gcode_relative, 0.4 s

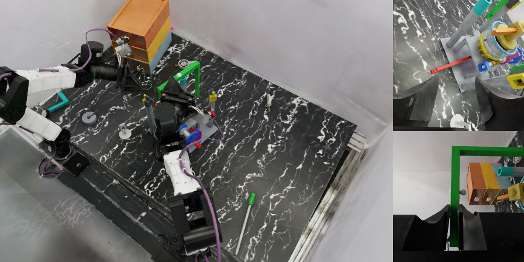R 325 22 314, 94 35 -1, -1 -2 -100, 14. L 333 204 160, 66 -68 -33, -49 -72 50, 60. Camera -167 -423 1105, 42 31 -85, 60 -80 1

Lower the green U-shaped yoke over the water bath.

T1 G91 G1 X0.0 Y0.0 Z-17.3 A-0.1 B-0.2 C0.0 S0.0
T2 G91 G1 X0.0 Y0.0 Z0.0 A0.0 B0.0 C0.0 S59.8
